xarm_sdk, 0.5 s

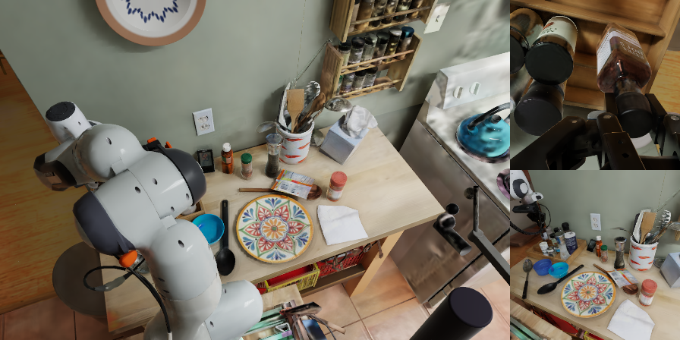R 575 240 192, 17 5 -98, -25 97 1, 27. Camera -236 -39 1126, 59 -18 -79, -29 -96 0
arm.set_servo_cartesian([575.4, 239.8, 191.6, 179.6, 10.2, -165.8])
arm.set_gripper_position(264)

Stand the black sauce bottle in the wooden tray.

arm.set_servo_cartesian([586.5, 242.8, 196.4, 180.0, 11.8, -166.3])
arm.set_gripper_position(133)
